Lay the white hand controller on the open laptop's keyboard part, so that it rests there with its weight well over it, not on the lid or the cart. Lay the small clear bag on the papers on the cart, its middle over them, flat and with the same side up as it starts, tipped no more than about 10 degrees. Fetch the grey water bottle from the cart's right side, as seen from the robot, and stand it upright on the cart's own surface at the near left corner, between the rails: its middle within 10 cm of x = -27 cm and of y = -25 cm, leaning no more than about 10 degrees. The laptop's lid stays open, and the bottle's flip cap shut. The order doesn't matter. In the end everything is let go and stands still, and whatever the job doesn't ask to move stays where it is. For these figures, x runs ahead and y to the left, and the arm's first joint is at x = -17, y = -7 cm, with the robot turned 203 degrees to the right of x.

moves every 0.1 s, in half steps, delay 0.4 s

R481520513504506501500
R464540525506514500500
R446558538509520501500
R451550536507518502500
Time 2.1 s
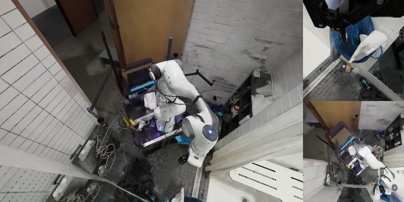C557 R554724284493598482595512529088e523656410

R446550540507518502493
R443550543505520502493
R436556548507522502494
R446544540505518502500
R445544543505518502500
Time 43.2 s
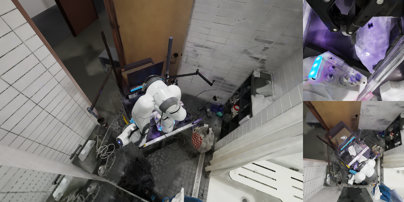C557 R483795372548564560578499438059e513653362

R532464584492500507460
R500500500500500500461
R500500500500500500468
R496504489502498499474
R500506494504500499483
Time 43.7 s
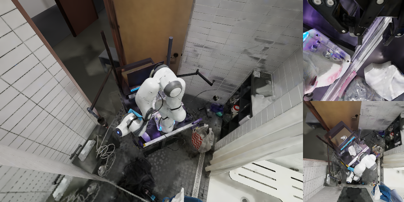C557 R481781388544564562581501441036e522650382

R502506495501502497493
R502504493
R502504493
R503504490
R504504492
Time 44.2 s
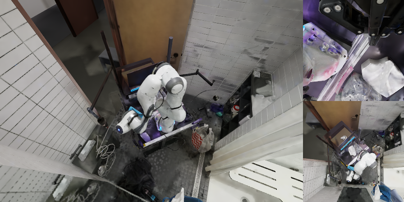C557 R481780391544564563581502442000e525650387

R504504492
R502504495
R501502497
hold
hold
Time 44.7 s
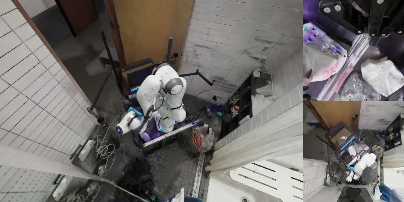C557 R481780390544564563581502442000e524650386

hold
hold
R520512478496514499540
R540522458494530500540
R552528443494542500540
R552534437494548500540
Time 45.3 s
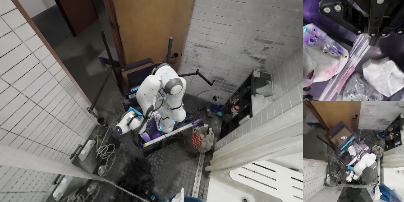C557 R481780390545564563581501441000e524650386

R548534437494550502540
R543534436494552502540
R535528437493552505540
R530526436493552505533
R520520438493552509524
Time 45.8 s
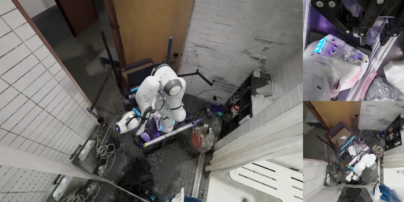C557 R490783381558566548566496425034e523650384

R515516440493552509516
R507510442493554511507
R502504444492554513500
R495500451493556517500
R490496453494556519500
